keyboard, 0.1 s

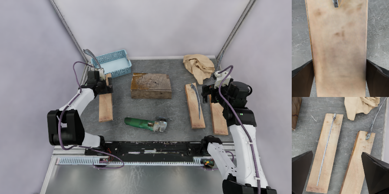R 330 608 372, -6 47 88, 97 -19 17, 86. L -299 750 481, -4 76 64, 99 -3 10, 81. Camera 855, -3 87 49, 100 3 0

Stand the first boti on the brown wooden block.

L> d13 r4 w4 q1 x41
